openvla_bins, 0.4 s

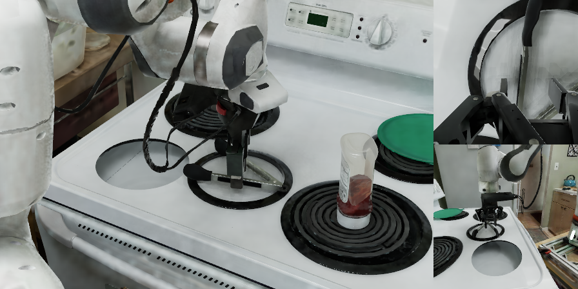R 39 54 1164, 0 84 54, 15 -53 83, 50. Camera 687, 0 -85 -53

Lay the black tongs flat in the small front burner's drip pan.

123 84 97 127 129 128 217
